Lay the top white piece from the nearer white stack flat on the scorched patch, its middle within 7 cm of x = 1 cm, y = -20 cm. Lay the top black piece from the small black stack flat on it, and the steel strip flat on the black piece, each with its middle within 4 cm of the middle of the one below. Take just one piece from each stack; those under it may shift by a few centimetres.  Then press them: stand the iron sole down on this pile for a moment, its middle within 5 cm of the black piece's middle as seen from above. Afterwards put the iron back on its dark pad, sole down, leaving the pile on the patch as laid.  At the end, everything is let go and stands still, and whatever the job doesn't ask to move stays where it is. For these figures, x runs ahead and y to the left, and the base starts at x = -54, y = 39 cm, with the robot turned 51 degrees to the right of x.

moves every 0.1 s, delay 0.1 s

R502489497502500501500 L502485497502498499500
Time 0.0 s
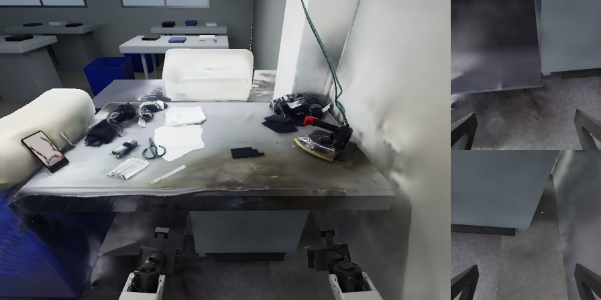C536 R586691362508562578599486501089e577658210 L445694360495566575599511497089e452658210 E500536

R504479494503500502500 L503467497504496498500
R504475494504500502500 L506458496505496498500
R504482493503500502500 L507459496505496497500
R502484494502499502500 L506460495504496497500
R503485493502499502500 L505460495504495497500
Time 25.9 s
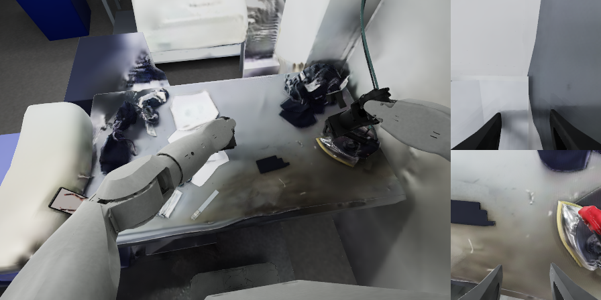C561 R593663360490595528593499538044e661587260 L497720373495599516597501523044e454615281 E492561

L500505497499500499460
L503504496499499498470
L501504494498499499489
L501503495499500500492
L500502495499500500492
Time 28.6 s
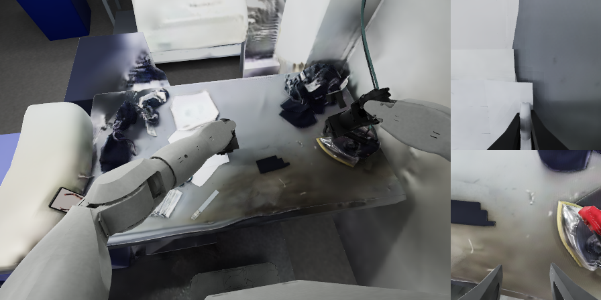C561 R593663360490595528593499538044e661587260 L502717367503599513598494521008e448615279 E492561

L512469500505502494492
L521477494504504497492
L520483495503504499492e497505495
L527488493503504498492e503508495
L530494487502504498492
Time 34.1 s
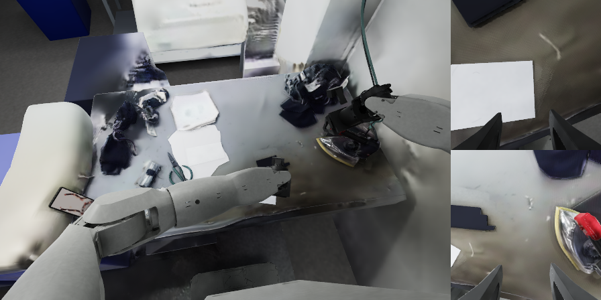C561 R593661362490595530593498538044e662583262 L546706320516597516597487479043e443623269 E492561

R476521491498500502500e493503512 L464482499504507502500
R480514494e496497512 L477487499503505501500
R479512497500500502500 L476487499503505501500
R474509504502502503500 L471486498503506502500
R468517498500501503500 L470481495503507501500
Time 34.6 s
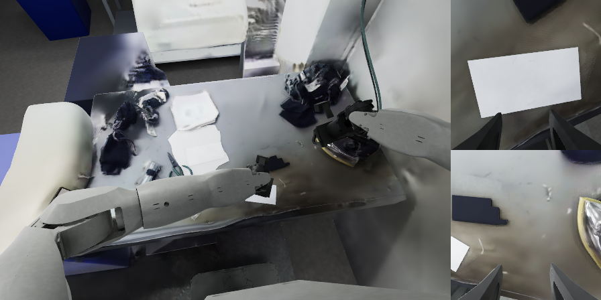C561 R585671356488596526593501538044e660584265 L531701321513597521596494471043e428618268 E492561

R473519492498499503500 L477487500503504501500
R474522489498500502500e490505512 L472490501503504502500
R474523491499501502500e489506514 L470489497503507502500e472493487
R471522495 L468485494503508501500e468491484
R477508504501501502500 L476491497502504501500
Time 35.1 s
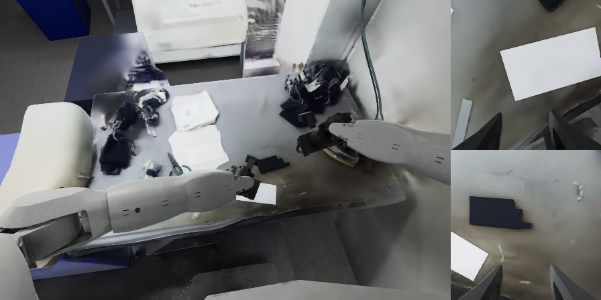C561 R572680352485596525593506536044e654590269 L517694319513596525591498459043e414612265 E492561

R473513497500500503500 L472494498502503501500
R473520493499501503500 L470493496502505500500
R469524492 L467488494502506498500
R478521491e488507511 L473491499501503500500e476493483
R475520489498499502500e488506511 L468494501501503501500e477494480
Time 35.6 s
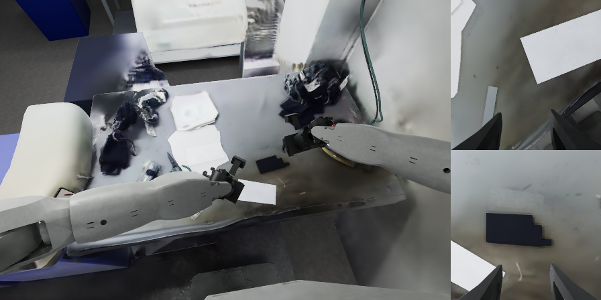C561 R560686353482595527594508534044e647597273 L503690317516595527588499452043e401606259 E492561

R474518493499500502500 L467495497502504499500
R471514501501501503500 L467496489501506498500
R481513498 L472498492
R483512495 L469497498501502500500
R487513494499500501500 L468494499502504499500e478489478
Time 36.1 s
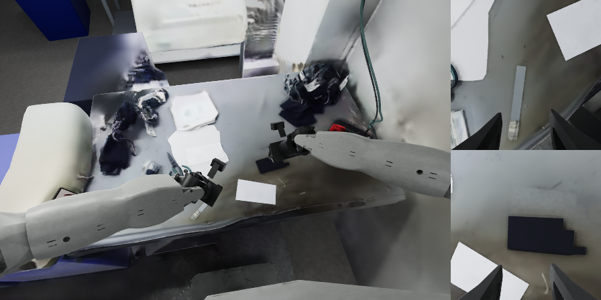C561 R548693351478594525593512533044e641602276 L487690314518594527584500446043e389600249 E492561

R486513494 L465492498502505499500e476487474
R492511496 L471497496
R494506496 L472501493500502500500
R498503498 L476500492500504499500
R501503500 L479496496501504499500
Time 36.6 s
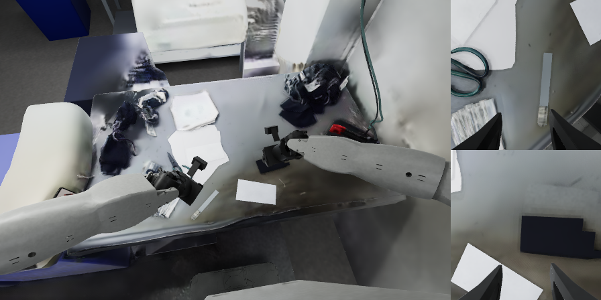C561 R543696349477594524593514533044e638605277 L474687314521593529580500441043e381593241 E492561

R502503499 L481494500501502499500e489494483
R502502499 L482494501502501500500e492497484
R501502499 L487497499501501500500
R500500502 L493503491
R499499503e500495505 L495501494499502499500
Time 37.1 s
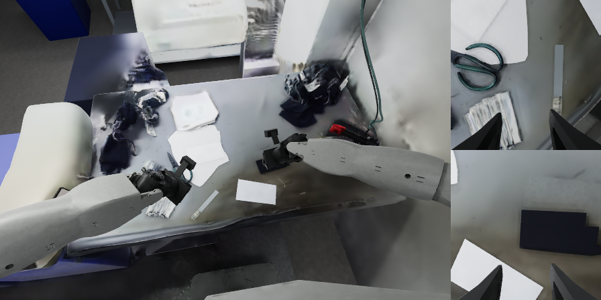C561 R544698347478595524593513533044e638605277 L465685315523592531578501438043e376590235 E492561

Re501496505 L495498498
L493498499
L494498499500501499500e497501491
R500503498 L496498498e498502491
R500503498 L498499498
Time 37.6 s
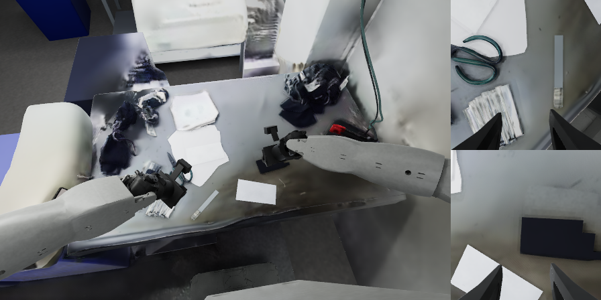C561 R543696349478594525593513533044e638604278 L462685314525592530577500436043e375588233 E492561

R501503498 L500502496
R500502499 L503502496
L503500498
L503500498
L503500498
L503500499
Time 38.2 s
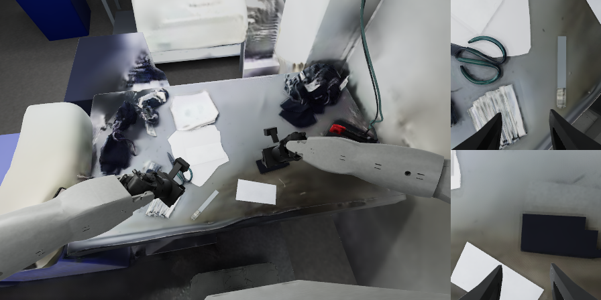C561 R543697348478594524593513534044e638604278 L461684314525592530577501436043e374588232 E492561

L502500499
hold
hold
hold
hold
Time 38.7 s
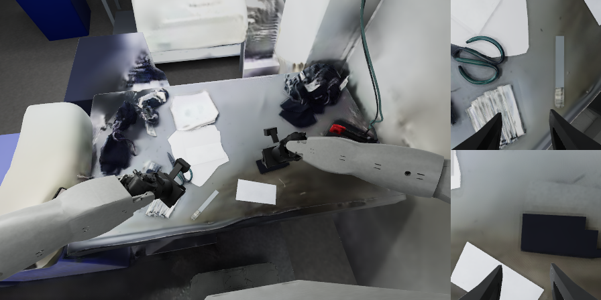C561 R543697348478594524593514534044e637604279 L462684314525592530577500436043e374588232 E492561

R496513503498501496500
R491526505495502492500
R486534507494502490500
R477530504494501492500
R481524503496501494500
R488519504498501496500
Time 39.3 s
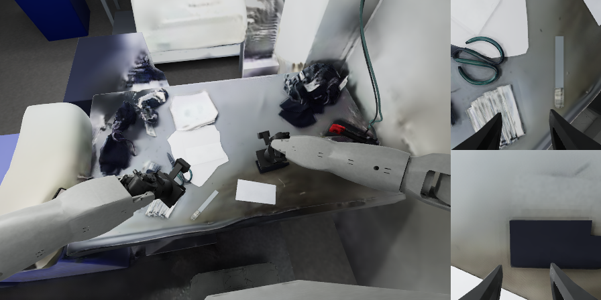C561 R541710351492598517596503529044e626610283 L462684314525592530577500436043e374588232 E492561

R493517502498500497500
R500516502499500497500e489500509
R500512501e492497509
R498506504
R498504507
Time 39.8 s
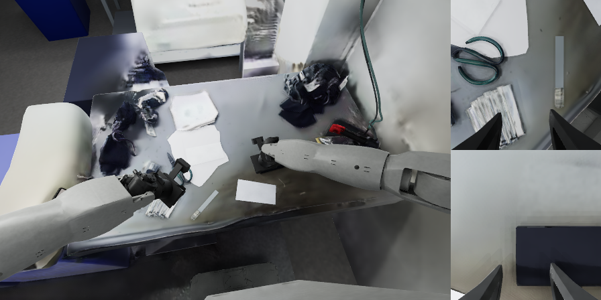C561 R540718350497599514596499529044e618612286 L462684314525592530577500436043e374588232 E492561

R496506504
R497508501
R498509500
R499508500e496499505
R500506500e497498505
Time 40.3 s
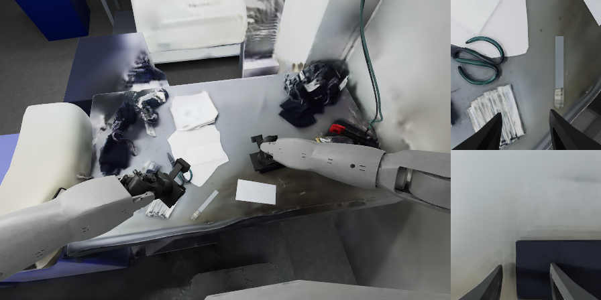C561 R539719352496599516596499528044e617612287 L462684313525592530577500436043e374588232 E492561

R500505500
R501504498
R501504497
R501505497
R501504498
R501504497
R501504498
R501504498
R501503498
R501503498
R501503498
R501503498
R501503498
R501503498
R501503498
R501503498499500500460
R500503498499500500460
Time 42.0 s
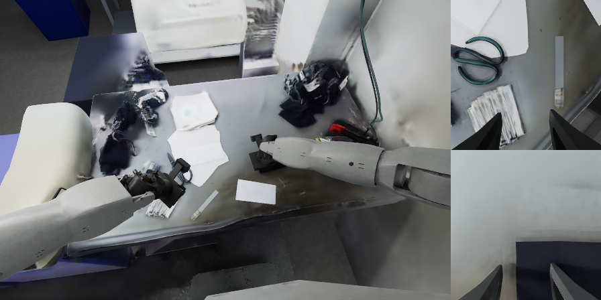C561 R539719354497599517596499528037e616611289 L462684313525592530577500436043e374588232 E492561

R497503497499500501470
R501504496499500499487
R502504497499500500491
R502504497499500500491
R501503497499500500491
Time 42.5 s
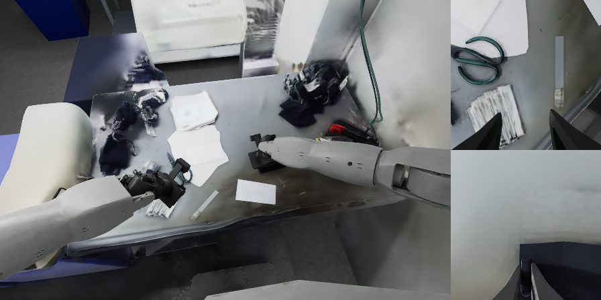C561 R537719354496599517596499528010e616611289 L462684313525592530577500436043e374588232 E492561

R501503497
R501503497
R501503497
R500503497
R500503497
R500503497
R501503497
R501503497
R501503497
R500503497
R500503497
R500503497
R502492498498500505491
R504482498497499510491
R509471501496498513491
R514462511498499513491
R514454516500507511491
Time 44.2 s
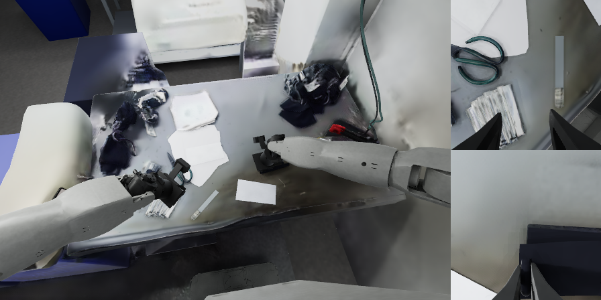C561 R538715348482598509594515530009e623608286 L462684313525592530577500436043e374588232 E492561

R516449519502515507491
R513448517503518507491
R514452513502517507491
R516459505501517506491
R519464500501517506491
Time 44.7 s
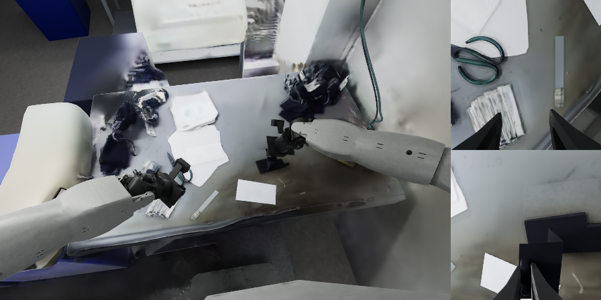C561 R544695353471595514596528508009e636601282 L462684313525592530577500436043e374588232 E492561

R518474487501511504491e527495474
R518481477501505501491e526496472
R516488473
R513495469
R513496473
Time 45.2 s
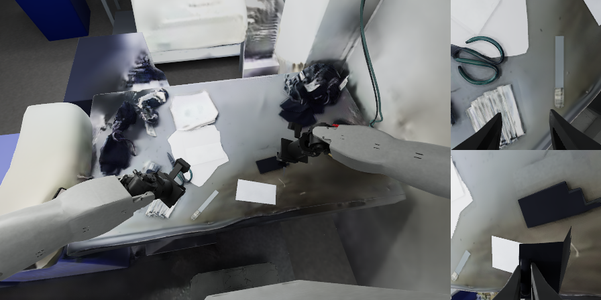C561 R551685344468593518594534492009e649597271 L462684313525592530577500436043e374588232 E492561

R513496473
R509495486e512498484
R504498484e509501484
R503500478
R502503468
